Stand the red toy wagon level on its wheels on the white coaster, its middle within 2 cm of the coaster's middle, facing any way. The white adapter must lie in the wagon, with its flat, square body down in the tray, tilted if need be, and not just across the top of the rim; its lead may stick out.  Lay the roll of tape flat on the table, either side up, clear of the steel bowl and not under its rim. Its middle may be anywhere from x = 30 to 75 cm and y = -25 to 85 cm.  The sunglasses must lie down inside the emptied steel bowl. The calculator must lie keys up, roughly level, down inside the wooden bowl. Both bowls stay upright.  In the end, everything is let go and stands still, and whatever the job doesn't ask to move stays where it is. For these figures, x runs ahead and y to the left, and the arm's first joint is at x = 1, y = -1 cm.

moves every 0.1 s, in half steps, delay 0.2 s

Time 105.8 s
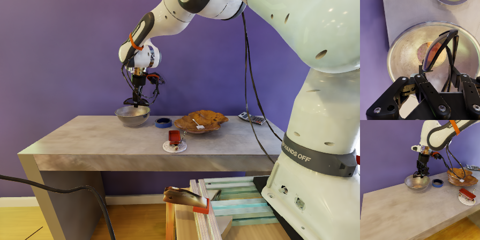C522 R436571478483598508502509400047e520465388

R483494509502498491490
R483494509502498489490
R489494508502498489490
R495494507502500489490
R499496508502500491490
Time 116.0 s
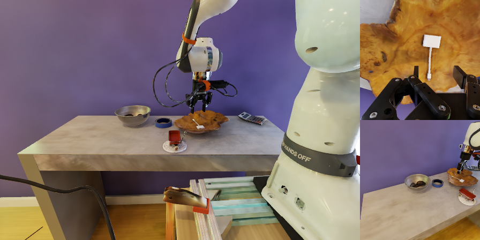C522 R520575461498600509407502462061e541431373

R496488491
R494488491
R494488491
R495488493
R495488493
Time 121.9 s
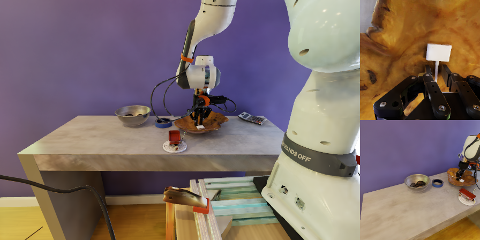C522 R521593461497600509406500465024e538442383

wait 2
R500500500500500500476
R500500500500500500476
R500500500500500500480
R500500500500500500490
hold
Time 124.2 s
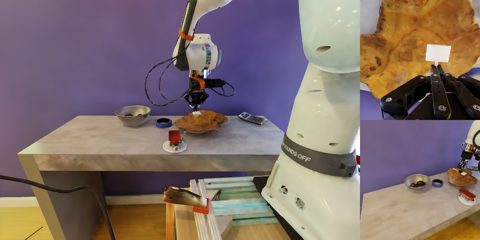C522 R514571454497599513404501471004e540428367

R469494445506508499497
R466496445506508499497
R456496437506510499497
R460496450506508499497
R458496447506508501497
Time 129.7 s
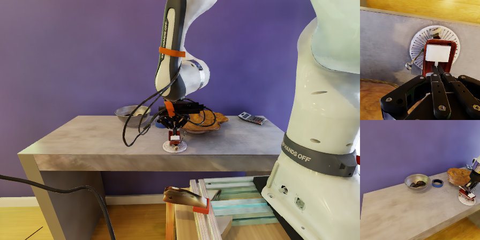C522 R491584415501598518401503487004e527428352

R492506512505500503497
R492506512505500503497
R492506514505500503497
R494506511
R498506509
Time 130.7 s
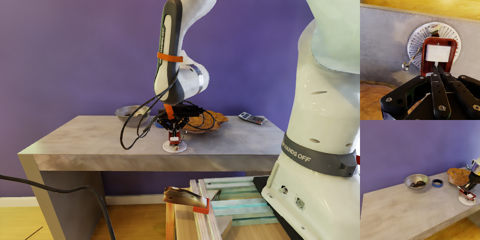C522 R490586417499598520401502488004e524430353

hold
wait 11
R500498498500500500514
R500498498500500500510
R500498498500500500508
hold
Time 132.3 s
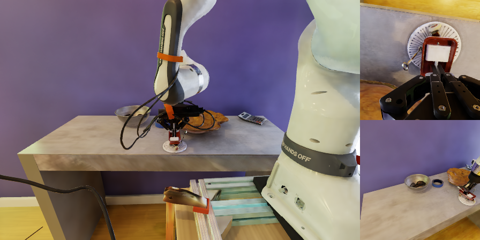C522 R490586417499598520401502487010e524430353

hold
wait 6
R502478498
R502460498
R511440502499500494500
R521428504497500486500
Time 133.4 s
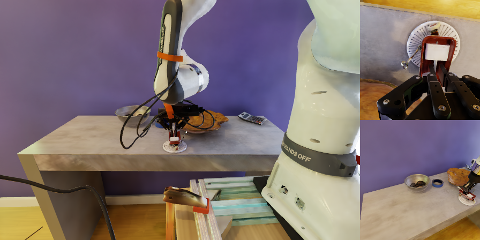C522 R490585417499598521401502487013e525430352

R542442519497500484500
R559460534497502484500
R571480544497502484500
R581492554499502486500
R580496560499500486500
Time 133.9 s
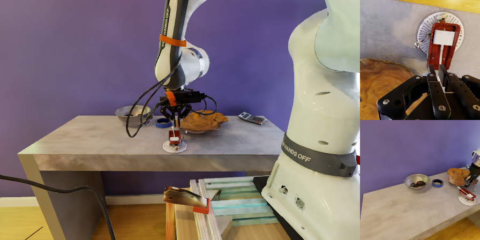C522 R495575421505598521401508487013e530425347

R581498564499498486500
R584500568499498484500
R583500574499498482500
R581500577501498482500
R580502581500496480500
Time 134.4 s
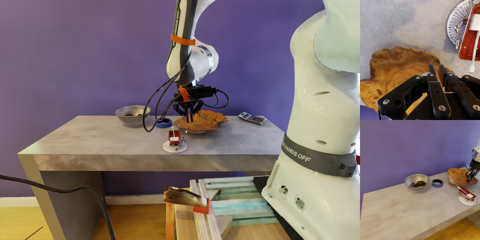C522 R509574430511597520402514488013e532424350

R582504582500496478500
R584506582500496478500
R585506584502496475500
R587506586502496475500
R585506584502496475500
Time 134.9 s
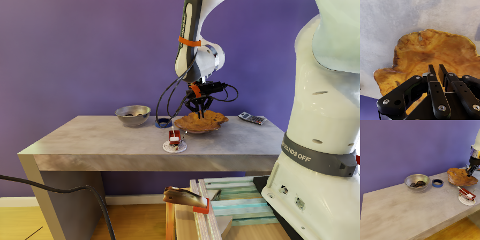C522 R522573440518597519403520488013e533426354

R587506584500496476500
R587506586500498476500
R589506585500498476500
R589506585500496476500
R589506583500496476500
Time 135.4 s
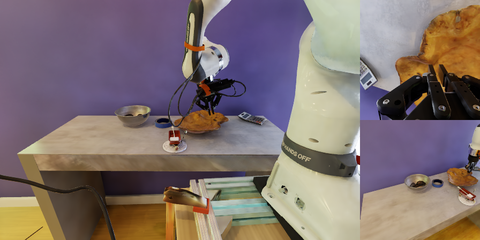C522 R537573453528594519405530488013e530430360

R588508581500496476500
R589508583500496476500
R589508583499496474500
R589506583497498474500
R589506583497498474500
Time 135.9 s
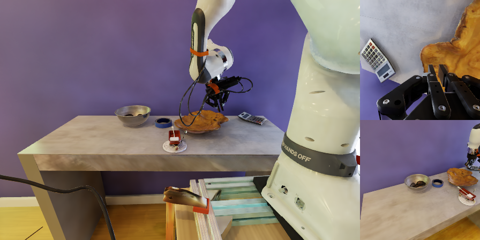C522 R552572464536591519409539488013e528435367

R589508583498496476500
R586508578498496476500
R566510561498496480500
R557510555499496482500
R550510548497496482500
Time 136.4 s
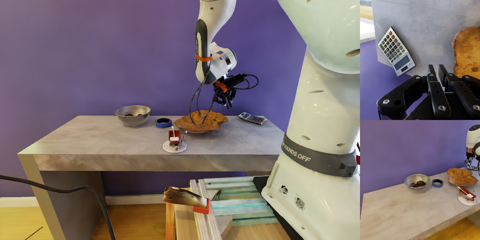C522 R566572476544588519413547488013e527441375

R545508547497498484500
R544508543497498484500
R540508539497498486500
R537510534497496486500
R534510530497496486500
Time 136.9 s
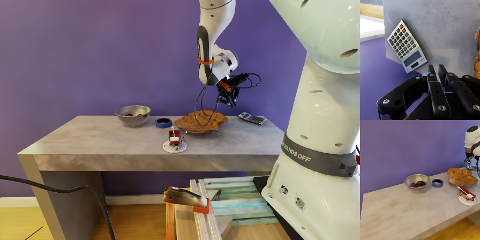C522 R572572482548585519415551488013e526445379

R532510529496496489500
R531508527496498489500
R529508527496498489500
R525508524498498490500
R520510519498498490500
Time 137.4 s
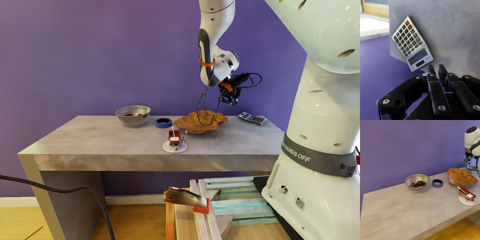C522 R576572485551584519416554488013e526447381

R517510515496498491500
R515510514497498492500
R515510514497498492500
R515510514497498492500
R514510512499498492500
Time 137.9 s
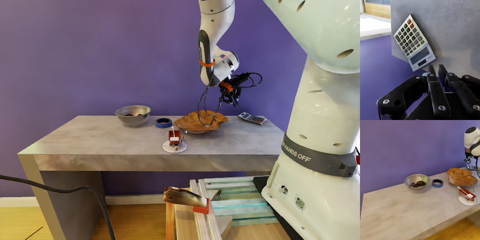C522 R577572486552583519417554488013e526448382

R510508508
R503506506
hold
hold
R498498498
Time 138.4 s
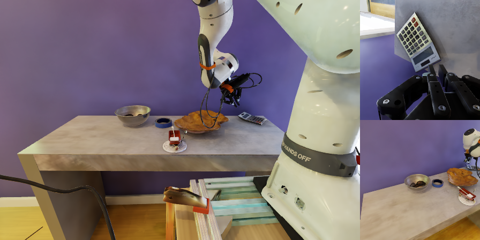C522 R579573488555581519419558486013e526451383

R497498496
R497498496
R497498496
R497498496
R497498496
R497498496
R497498496
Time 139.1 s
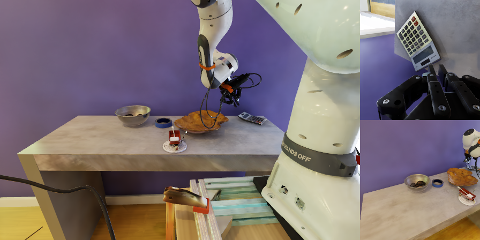C522 R579573488555581519420558486013e525452383

R497498496
R497498496
R497498496
R497498496
R499498496
R499500496
R499502496
R501502496
R501502496
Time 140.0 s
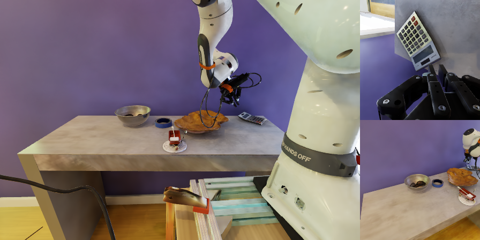C522 R578573488555581519419557487013e525451383

hold
hold
hold
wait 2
R507530503500498500526
R513558504500496500526
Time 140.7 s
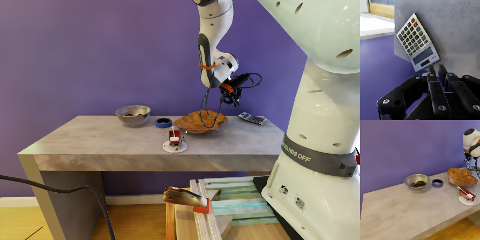C522 R579573487555582518419557487013e526451383

R518576509500496500522
R530586517502496500513
R535584522
R531572527504496497500
R528562531506496497500
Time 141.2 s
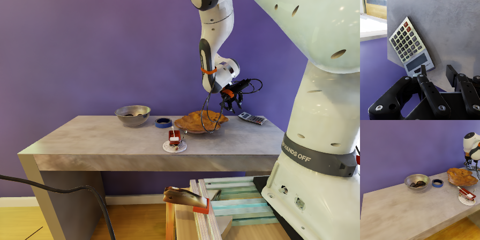C522 R580581485553583517418555485039e527454386

R525552534506498497500
R520542533
R520534533
R520530531
R522526531
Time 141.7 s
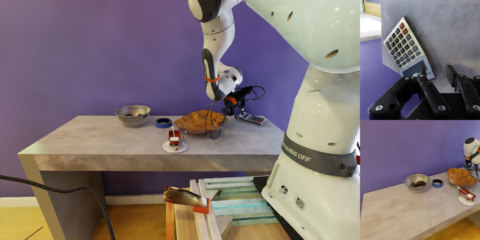C522 R584589486553583518419556484039e528459391

R524522530
R519520527
R519520527
R519520527
R517520525
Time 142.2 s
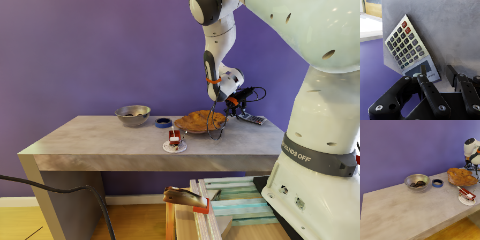C522 R587590488554582518419556485039e529461392

R515520524
R510520523
R508520523
R508518519
R506514513
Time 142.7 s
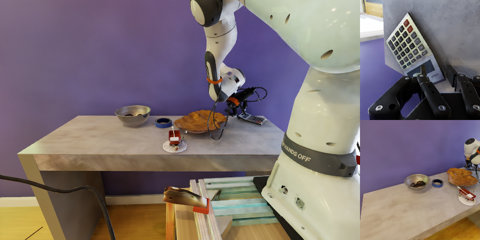C522 R588591489554582518418556486039e530462393

R503508508
hold
hold
hold
R501500496
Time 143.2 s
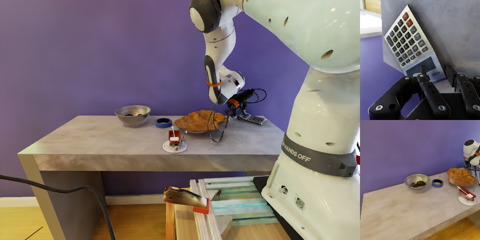C522 R589593491554582520419557485039e529465395

R501500496500500500461
R501500496500500500461
R499500496500500500465
R500498498500500500473
R499498496500500500473
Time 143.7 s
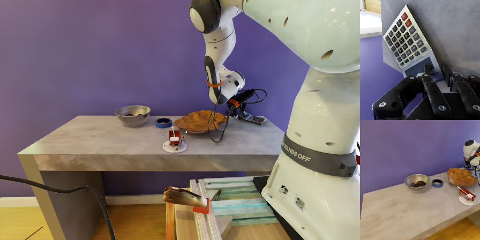C522 R589593491554582520419557485027e529465395

R499498496500500500474
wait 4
R499484496
R499472496
R497458496
R495448495
R485436486498500502476
R478428478496502503478
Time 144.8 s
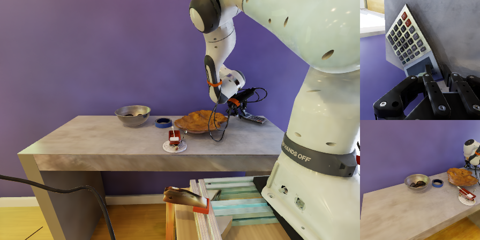C522 R590591492555581521420558485023e529465394

R459418463494502503480
R440410450494502503482
R423398437494504503484
R416390428494504503485
R437412434494504503486
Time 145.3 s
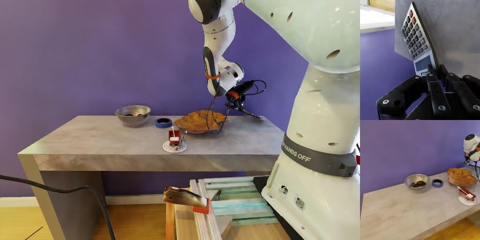C522 R586580494555581523420558485014e527459390

R466438445494506503486
R492464455494508503490
R510478464496508501490
R511480472496506499490
R507480474496506499490
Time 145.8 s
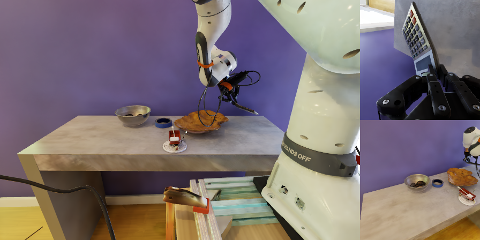C522 R576570489553582522419557484014e524450381

R500480480
R495484485
R494488489
R495496495
hold
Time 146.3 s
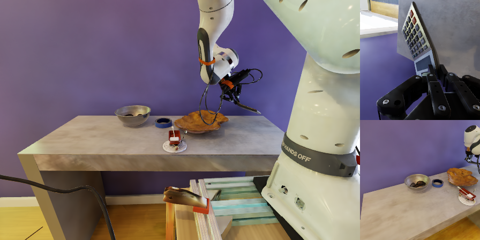C522 R577568486554582519419557485014e525447380

R502504502
R503504504
R503502506
R503502506
R503502506
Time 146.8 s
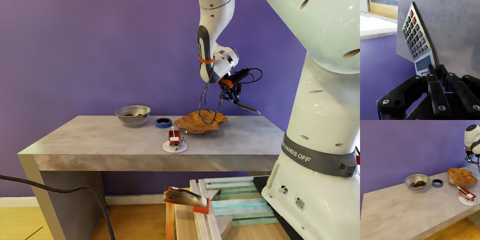C522 R577567484554582519419557485014e526446379

R503502506
R503502506
R503502506
R503502506
R501502506
R501502506
R499500506
R499500506
R499500506
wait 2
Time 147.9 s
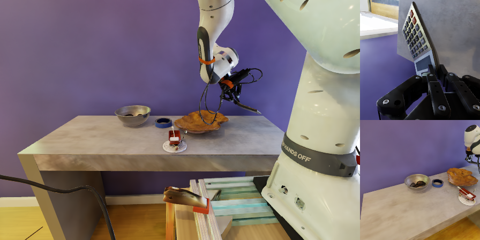C522 R577568485554582519419557485014e525447379

hold
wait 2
R472490493508504497490
R446480485515508493490
R439478481515506491490
R425488469513506492490
